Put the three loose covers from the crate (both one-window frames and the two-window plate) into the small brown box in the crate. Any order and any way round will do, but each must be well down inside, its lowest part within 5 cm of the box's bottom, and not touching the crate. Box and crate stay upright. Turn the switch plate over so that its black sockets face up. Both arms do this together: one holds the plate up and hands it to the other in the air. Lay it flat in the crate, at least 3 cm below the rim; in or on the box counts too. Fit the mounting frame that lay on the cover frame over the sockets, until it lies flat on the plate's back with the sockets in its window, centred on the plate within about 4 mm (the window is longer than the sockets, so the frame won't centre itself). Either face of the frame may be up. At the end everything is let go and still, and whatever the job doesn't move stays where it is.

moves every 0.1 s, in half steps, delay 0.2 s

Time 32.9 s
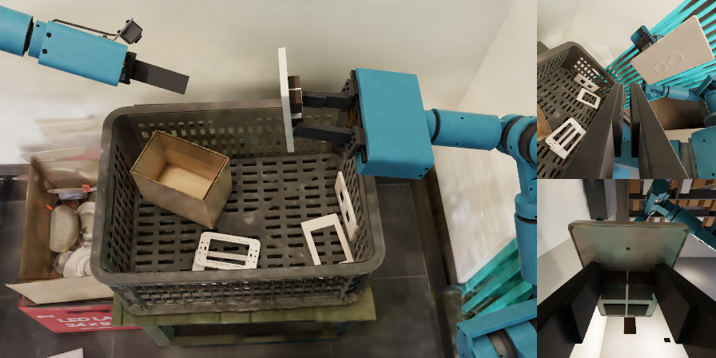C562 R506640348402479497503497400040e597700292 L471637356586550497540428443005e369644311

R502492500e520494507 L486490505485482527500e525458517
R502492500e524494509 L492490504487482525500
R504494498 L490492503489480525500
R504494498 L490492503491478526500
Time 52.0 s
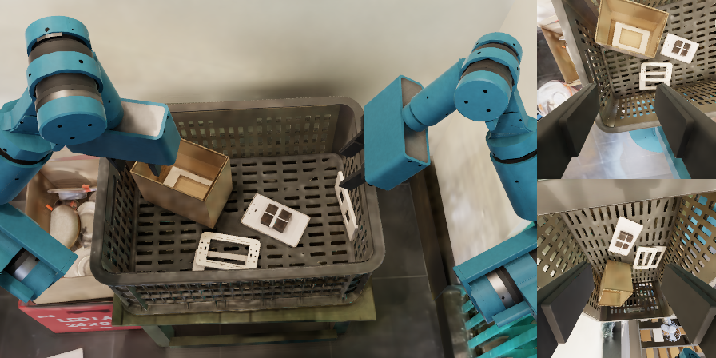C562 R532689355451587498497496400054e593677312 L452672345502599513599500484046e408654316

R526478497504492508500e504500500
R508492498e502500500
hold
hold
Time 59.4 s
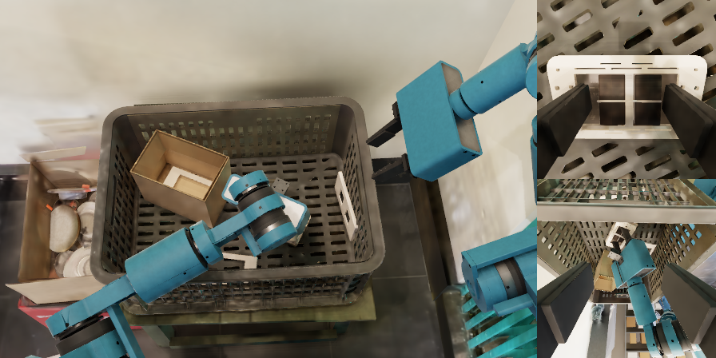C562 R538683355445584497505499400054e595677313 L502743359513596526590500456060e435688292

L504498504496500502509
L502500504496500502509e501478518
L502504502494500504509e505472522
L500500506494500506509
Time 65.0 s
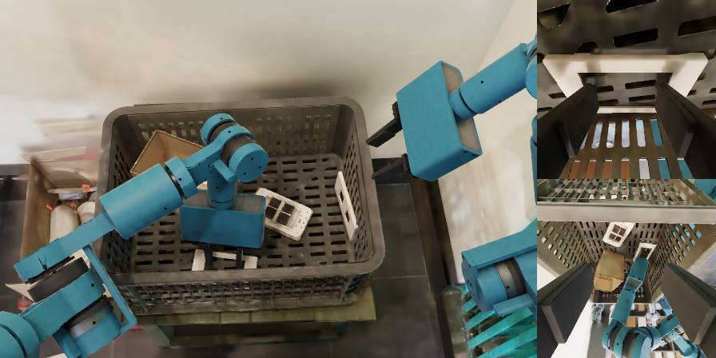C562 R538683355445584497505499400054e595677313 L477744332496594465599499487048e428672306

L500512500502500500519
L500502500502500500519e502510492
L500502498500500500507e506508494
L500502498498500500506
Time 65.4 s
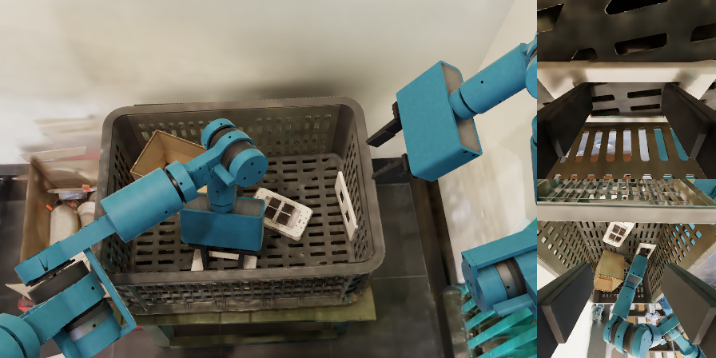C562 R538683355445584497505499400054e595677313 L477747333496594466599500488059e428673306

L500500500500500500506
L500478500500500500506
L500458502500500500506
L497426516514506497506
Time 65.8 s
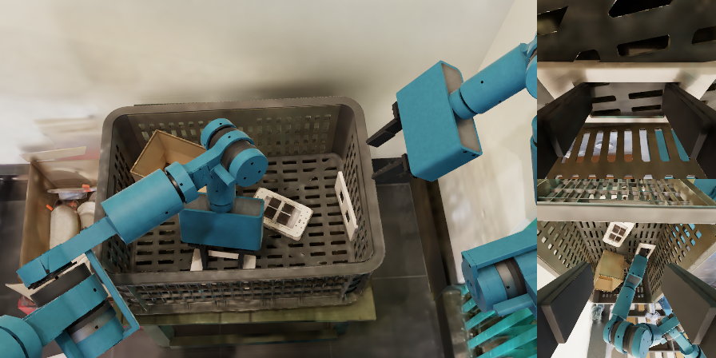C562 R538683355445584497505499400054e595677313 L477745332496594465599500487059e427673305

L491402526528514491506
L484402537533518490507
L478406547532516492507
L477406549532516492507
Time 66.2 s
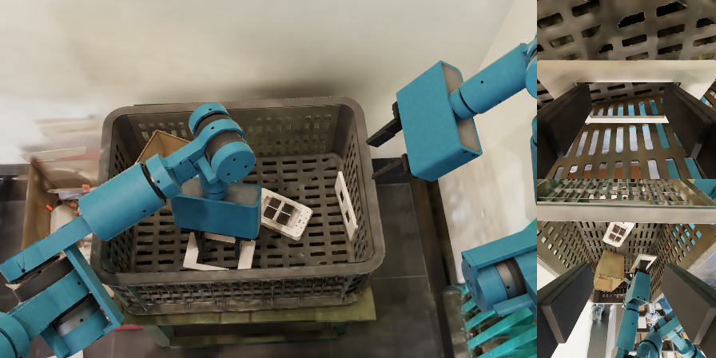C562 R538683355445584497505499400054e595677313 L475726338499598482598497478059e420672308

L477406549532516492507e465482512
L477404549532516492507e467482510
L479404549533516490507
L487446527518508495507
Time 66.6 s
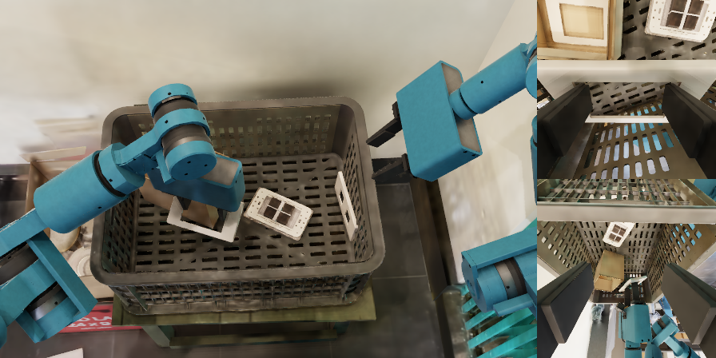C562 R538683355445584497505499400054e595677313 L471705348505600507594498465059e412667311

L496490506504500500507
L500502500500500500507
L500500500500500500507
L500500500500500500507
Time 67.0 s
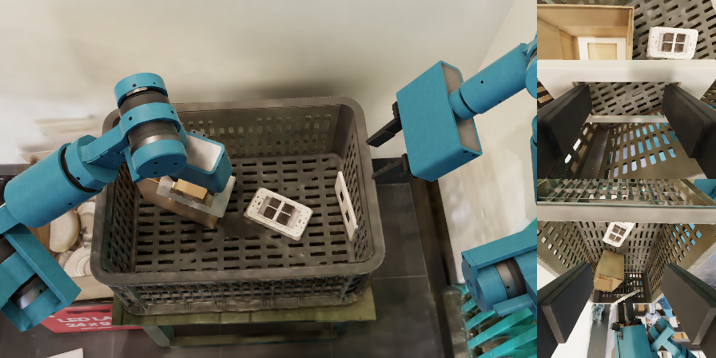C562 R538683355445584497505499400054e595677313 L469698352507599515592499462059e407664313

L493510524500500498507e490498501
L470532581502502498507e472490505
L442548619506502500507e458484506
L441536595506500500507e464486504
L470514539502500500507e484494501
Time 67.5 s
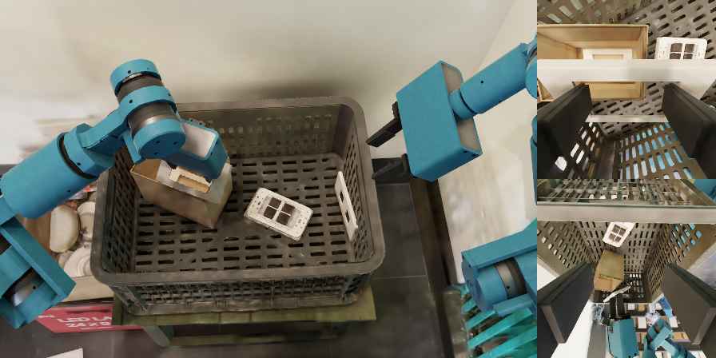C562 R538683355445584497505499400054e595677313 L463705367509598517591499460059e405663313

L494502508500500500507
L500500500500500500507
L500500500500500500507
L500500500500500500507
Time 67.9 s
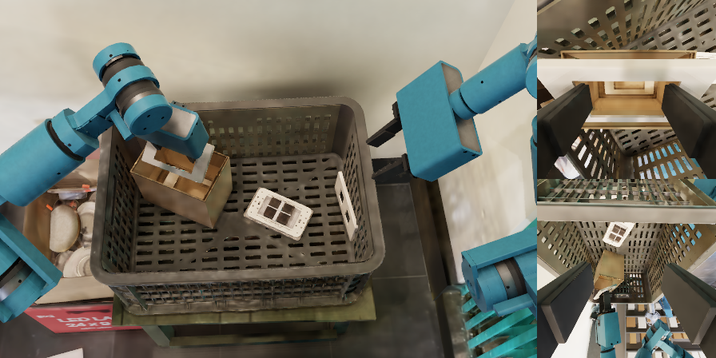C562 R538683355445584497505499400054e595677313 L458707373508598518592500460059e401662313

L502508500500500500507
L502520500500500500507
L500524500500500500507
L500526498500500500507
L500526498500500500507e511528489
L500526500500500500507e513528487
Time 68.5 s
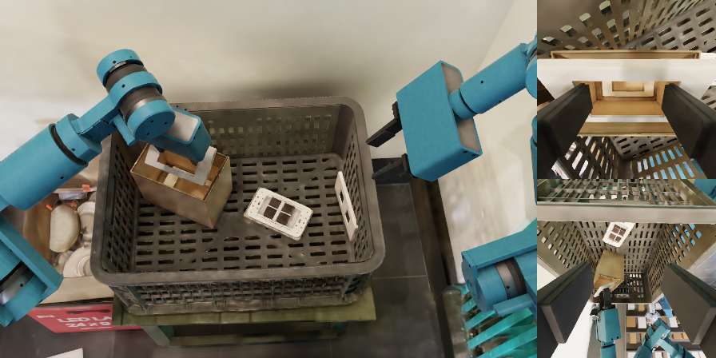C562 R538683355445584497505499400054e595677313 L459711373509598519592499460059e401665312

L504526498500500500507
L500524498500500500507
L500526498498500500507
L500526500498500500507
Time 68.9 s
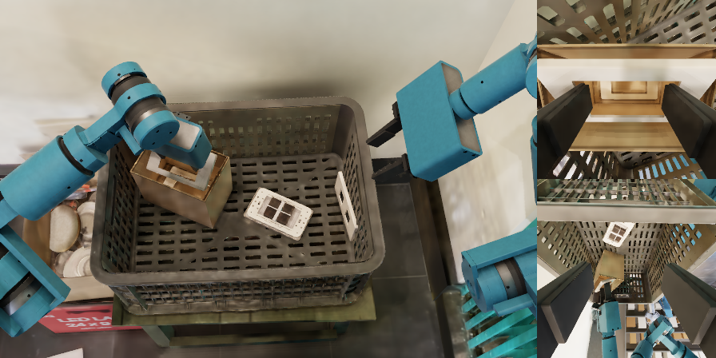C562 R538683355445584497505499400054e595677313 L459717373509598519592499460059e402669310

L500526500500500500507
L498526498500500500507e507522488
L498526498500500500507e509522486
L502526498500498500507
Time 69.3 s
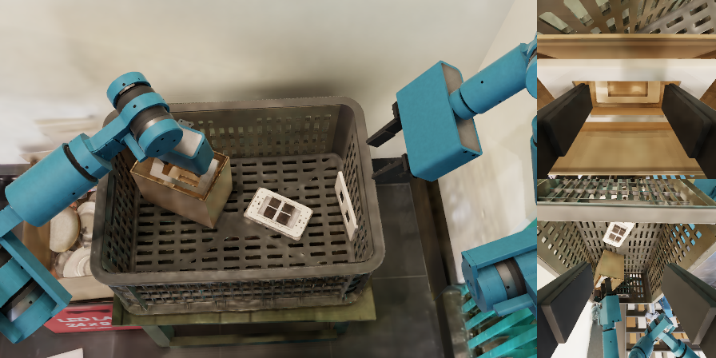C562 R538683355445584497505499400054e595677313 L459723373508598519592500460059e403672308

L500526500500500500507
L500526500500500500507
L500526498500500500507
L500524498500500500507
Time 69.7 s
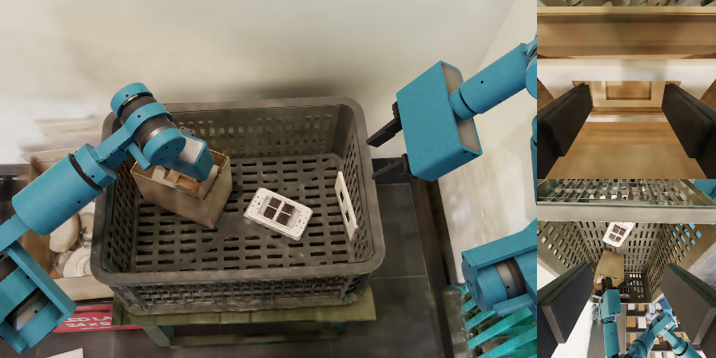C562 R538683355445584497505499400054e595677313 L459727373509598519592500460059e403675307

L498524500500500500507
L500526500498500500507
L500516498498500500496
Le506508494
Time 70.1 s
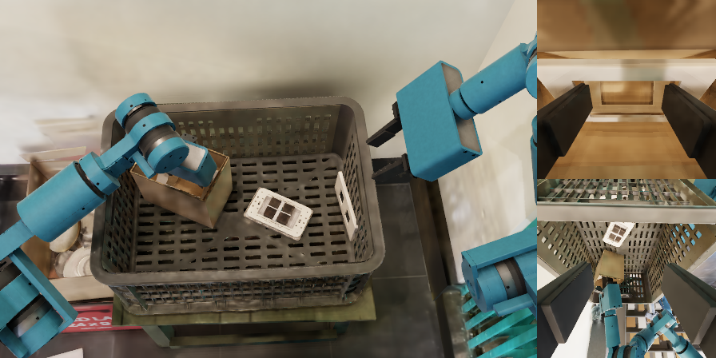C562 R538683355445584497505499400054e595677313 L459733373509598518592499460059e404677305

Le506506496
hold
hold
hold
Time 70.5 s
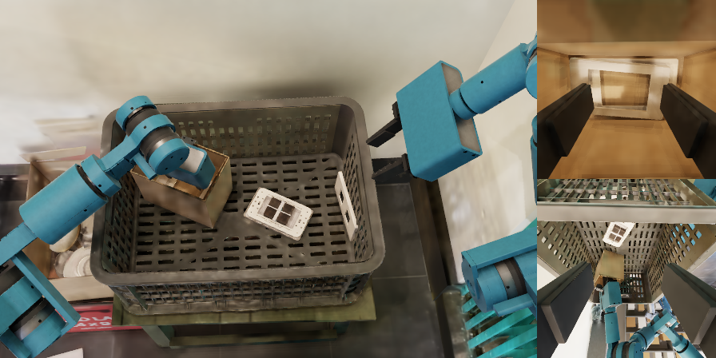C562 R538683355445584497505499400054e595677313 L459734373508598518592499460056e404678305

L500486500
L500472500
L500444502
L500420502
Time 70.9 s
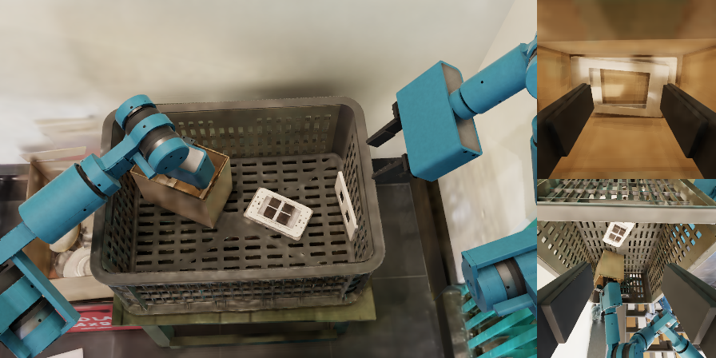C562 R538683355445584497505499400054e595677313 L459731372508598518592499460056e404676306

L502412504
L502412502
L516424499506514494500
L530436498511530489500
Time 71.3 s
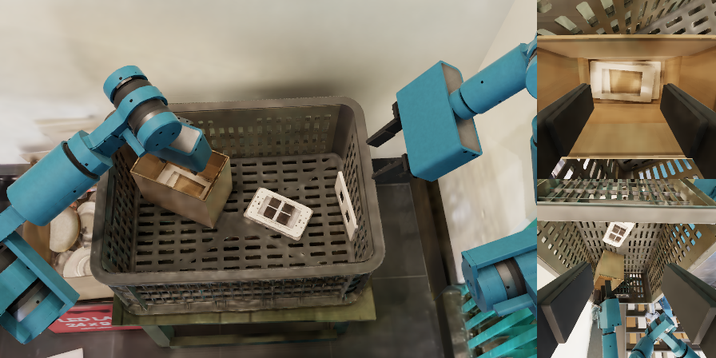C562 R538683355445584497505499400054e595677313 L459713372508598518592499460056e404670309

L544450494511532487500
L552458493513530485500
L555460489513532485480
L555462489511532487480e494488506
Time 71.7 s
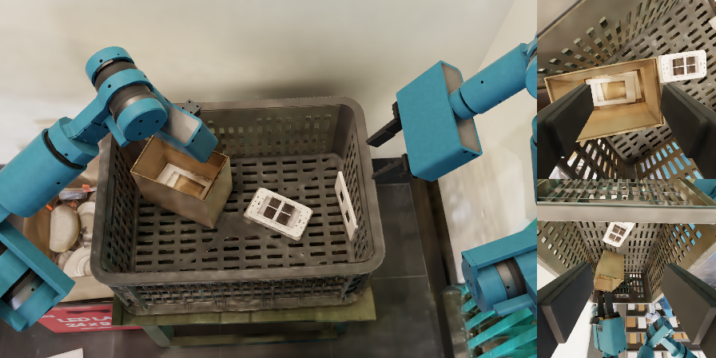C562 R538683355445584497505499400054e595677313 L469701371523595523579495439056e403667311

L530480496504518494492e494488506
L502496500
hold
hold
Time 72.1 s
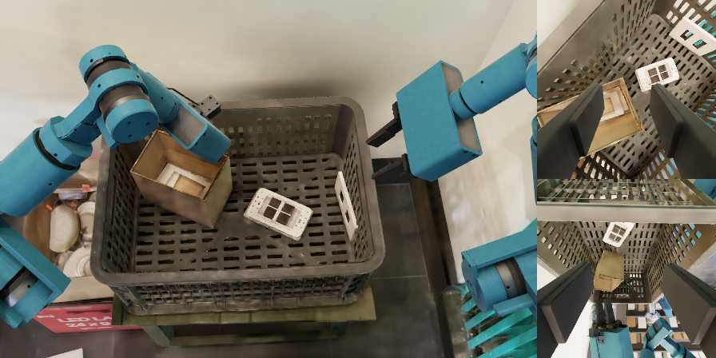C562 R538683355445584497505499400054e595677313 L476696370533592523569493428038e403666312

hold
L510506501500502498500e502506498
L536526498500510494500e512514495
L568552495502522492500e527524489
L595574489503530490500e539532484
L611588482505534486500e547538480
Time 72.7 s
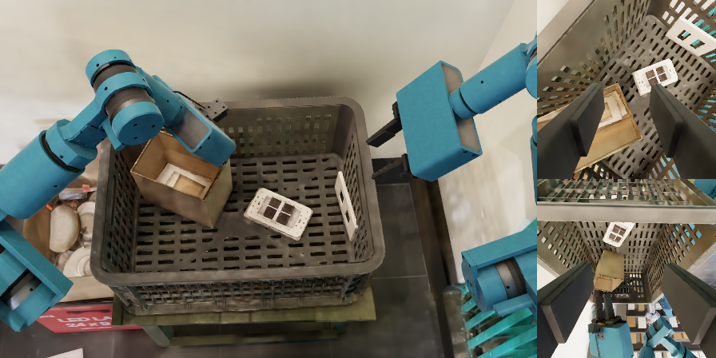C562 R538683355445584497505499400054e595677313 L483702370538590521562492422038e405669310

L619592478507534484500e549540474
L620596472509534484500e553538473
L614592468513532485500e552536471
L602582467513526487500e548532470
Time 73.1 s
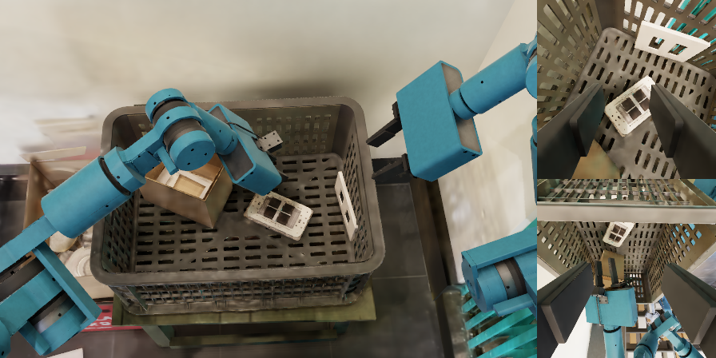C562 R538683355445584497505499400054e595677313 L509721366553584515538492408038e415676305

L584566470511522489500e543524474
L561548475508516490500e531518480
L535528484506508494500e517512487
L512512493e506504496
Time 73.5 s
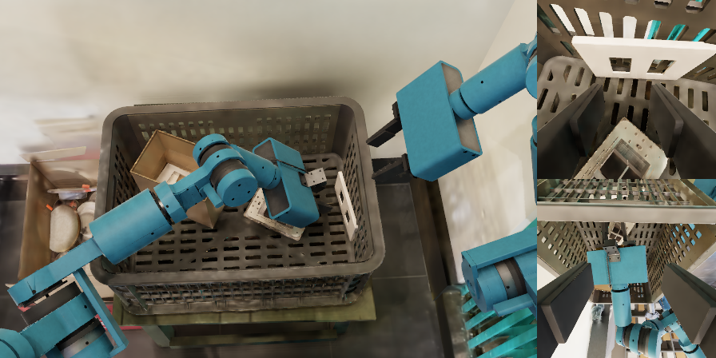C562 R538683355445584497505499400054e595677313 L527736360563577512521499402038e423682301

L502502498
hold
hold
hold
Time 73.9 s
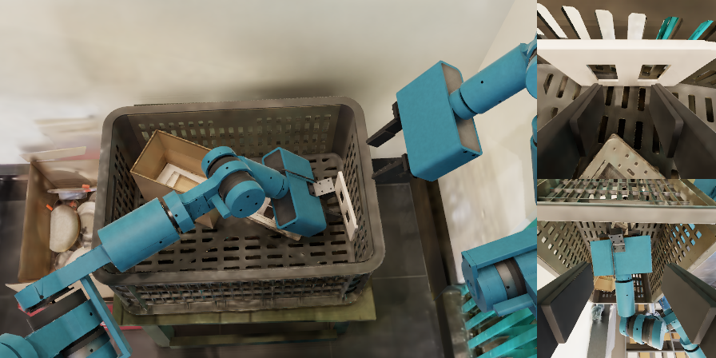C562 R538683355445584497505499400054e595677313 L529737359563576512520499402038e426683299

L510506501
L520510501
L524510503
L524508503
L512504501500500500471
L502500500500500500471
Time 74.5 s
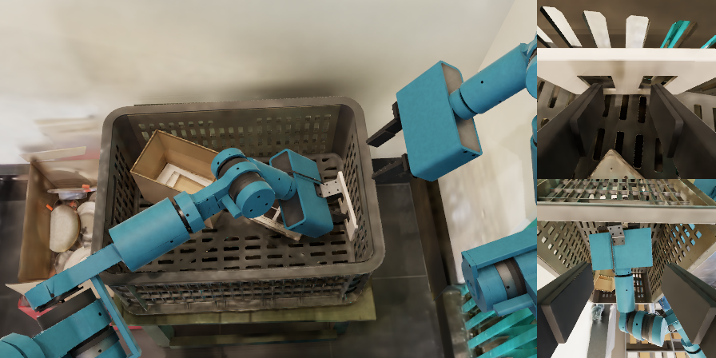C562 R538683355445584497505499400054e595677313 L534740359563577512520499402038e429682299

L500500502500500500484
L500500500500500500490
L500500500500500500490
L500500500500500500490
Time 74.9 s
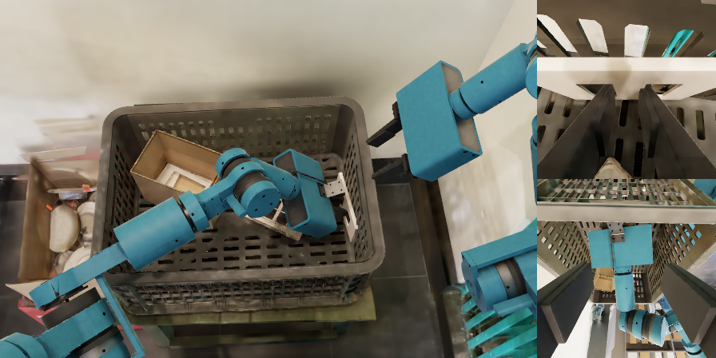C562 R538683355445584497505499400054e595677313 L534740360563577512520499402019e430681300

L496478500
L492456500
L478426503496484506490
L462406508489470513490e493484514
L445408513491470514490e489480517
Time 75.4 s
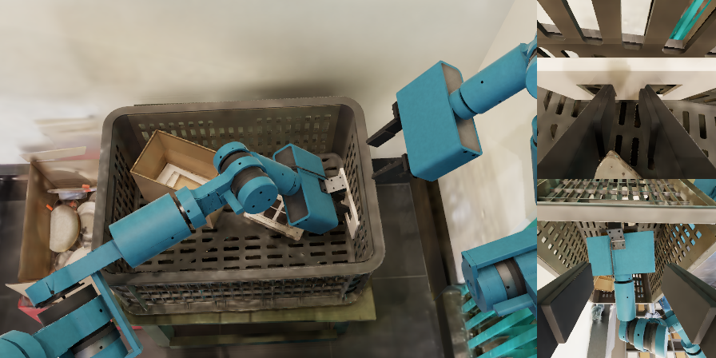C562 R538683355445584497505499400054e595677313 L532730359561578514526497403019e428679301

L431418515491468512490
L423424516491468514490
L423422516491470514490
L425420516491470514490
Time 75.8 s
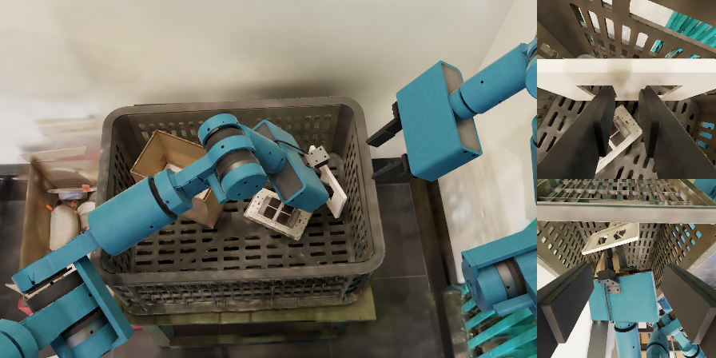C562 R538683355445584497505499400054e595677313 L517712362547586520549493413019e425674305

L425420516489468513490
L461454510496482506490
L494488506e492486508
Le492492506
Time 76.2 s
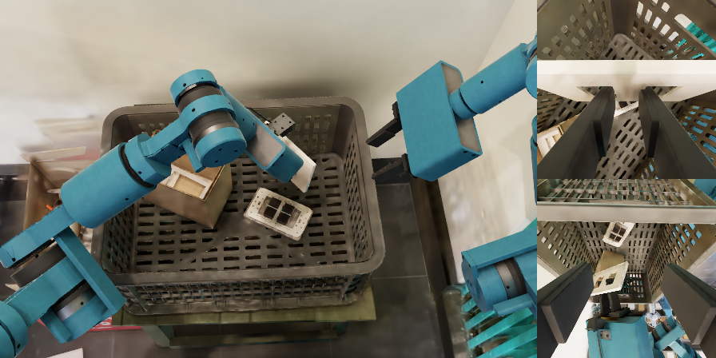C562 R538683355445584497505499400054e595677313 L504697365536590523566493425019e423666310

hold
hold
hold
L445514515494486508490e482496505
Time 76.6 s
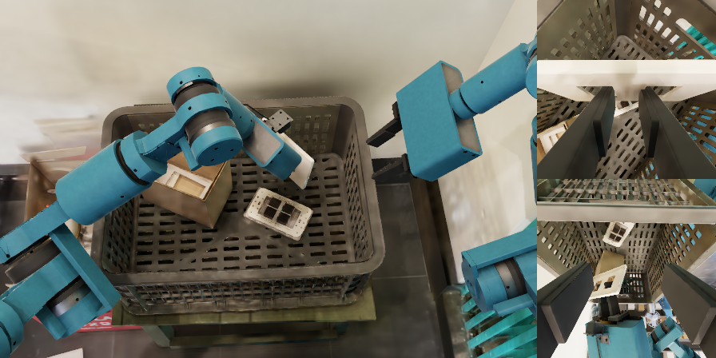C562 R538683355445584497505499400054e595677313 L503698365536591523566493425019e419665311

L322536539479452525490e435492511
L237540545470428535490e405486513
L288522527479442527490e419488508
L411506510493478510490e464496502
L486500501
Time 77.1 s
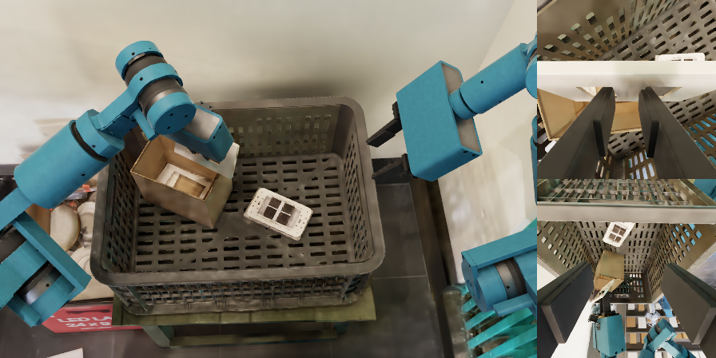C562 R538683355445584497505499400054e595677313 L459705372507599515592500460019e408663313

hold
hold
hold
L500510500
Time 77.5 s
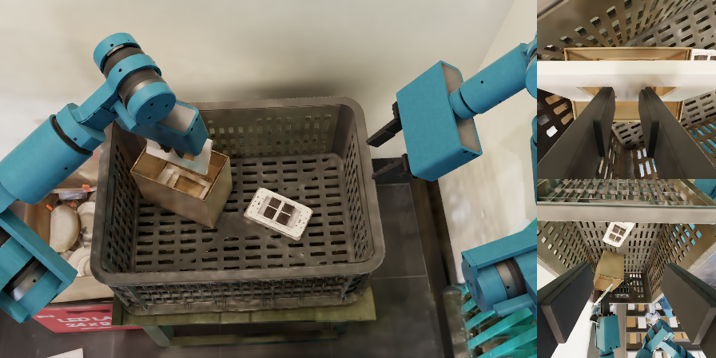C562 R538683355445584497505499400054e595677313 L458705372507599515592500460019e405663313

L498518500
L498524500
L500526500
L500526500
L500528500
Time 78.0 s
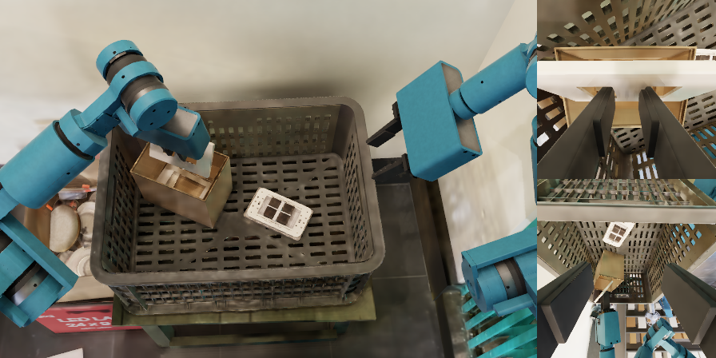C562 R538683355445584497505499400054e595677313 L459709372508598516592499460020e405665312

L498528500
L498528498
L500528498
L500528500
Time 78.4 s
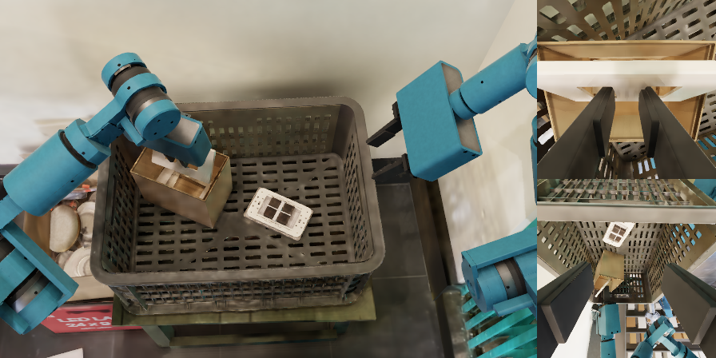C562 R538683355445584497505499400054e595677313 L459715372508598516592499460020e405668310

L498526500
L498526500
L500528500
L500528498
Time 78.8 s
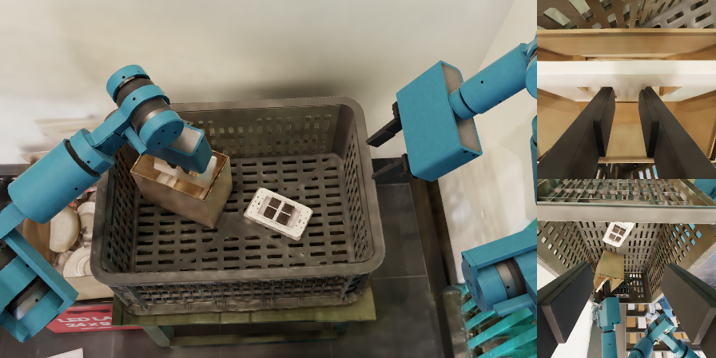C562 R538683355445584497505499400054e595677313 L459721372508598516592499460020e404671309

L500528498
L500528500
L500528500
L498526498
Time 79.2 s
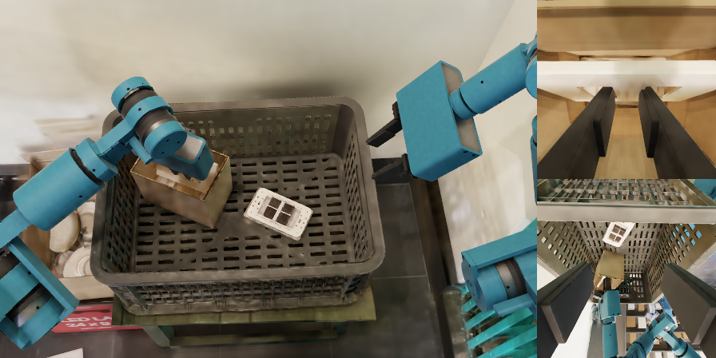C562 R538683355445584497505499400054e595677313 L459727372508598516592499460020e404674307

L500526498
L500528500
L500516500500498500517
L500504498500498500517
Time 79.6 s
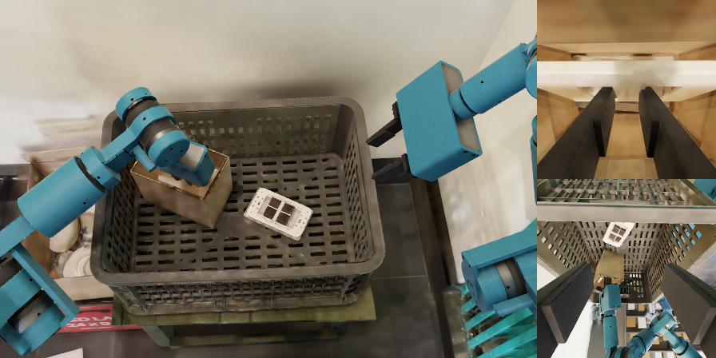C562 R538683355445584497505499400054e595677313 L459733372508598516592499460020e404676306

L500500500500500500508
hold
hold
hold
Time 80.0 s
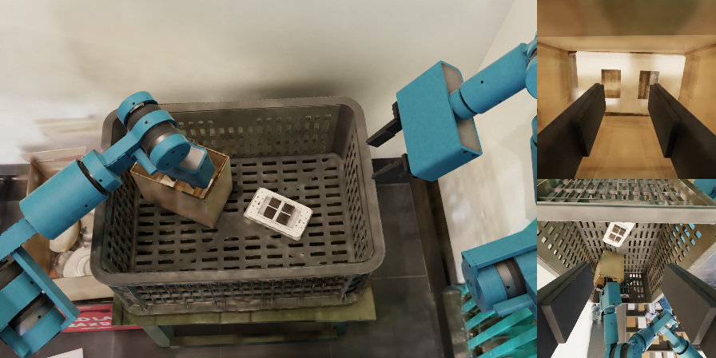C562 R538683355445584497505499400054e595677313 L458733372507598516592499461036e404676306

L500486500
L500472500
L500444500
L500420500
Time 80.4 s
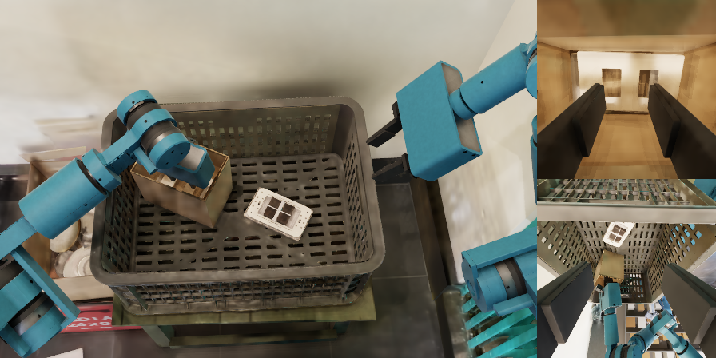C562 R538683355445584497505499400054e595677313 L458729372507599515592500461036e404674307

L502414504
L502414504
L518414493500500500536
L535414484500500500536
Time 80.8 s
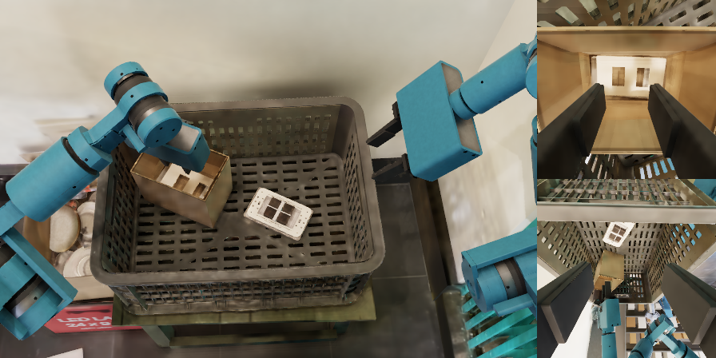C562 R538683355445584497505499400054e595677313 L458713372507599515592500461036e406667311

L541414482500502500523
L541416482502502500507
L535430486
L529444487e513456515
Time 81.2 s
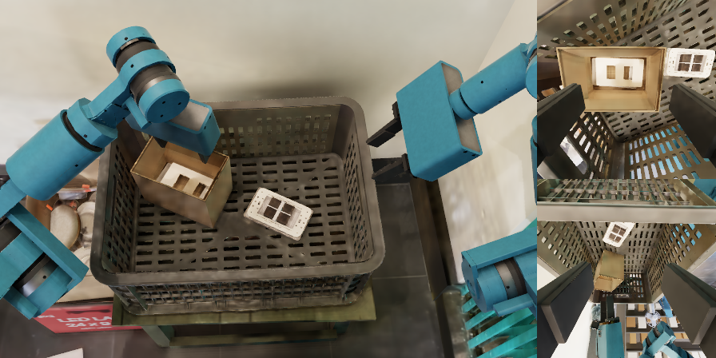C562 R538683355445584497505499400054e595677313 L465695368506599515592500461072e411658315

L514470493e501472510
L502492500
hold
hold
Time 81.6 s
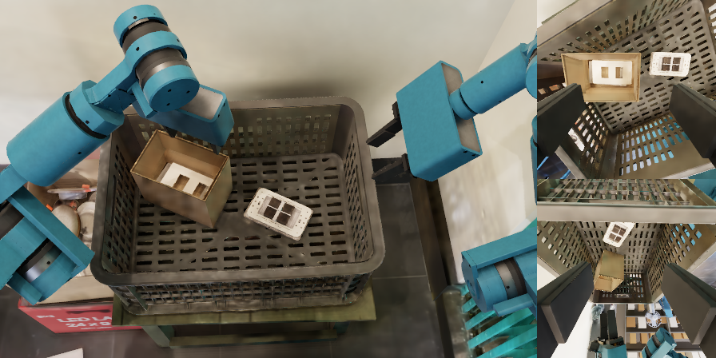C562 R538683355445584497505499400054e595677313 L469687366507598516592500460072e414652317

hold
hold
hold
hold
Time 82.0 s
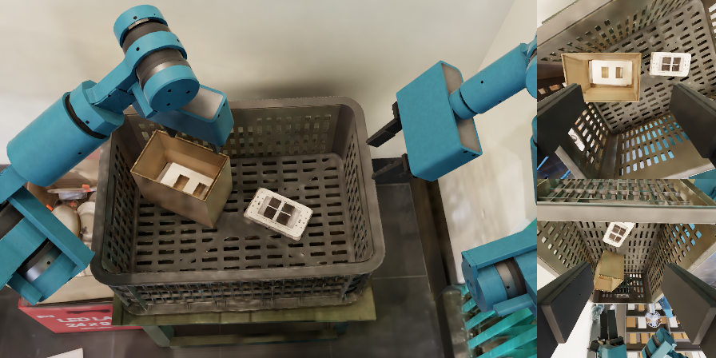C562 R538683355445584497505499400054e595677313 L469687366507598516592500460072e414652317

hold
hold
hold
hold
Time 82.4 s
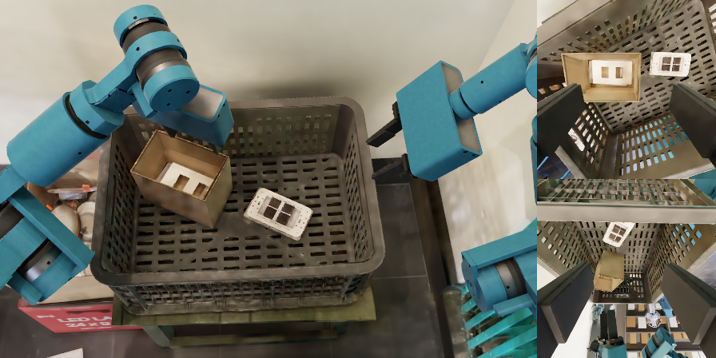C562 R538683355445584497505499400054e595677313 L469687366507599516592500460072e414652317

hold
hold
hold
hold
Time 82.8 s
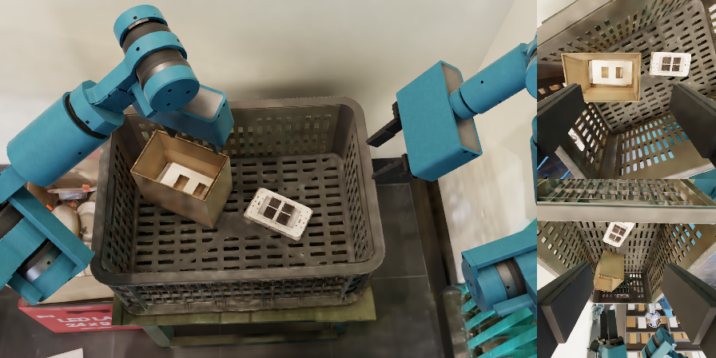C562 R538683355445584497505499400054e595677313 L469687366507599516592500460072e414652317

done
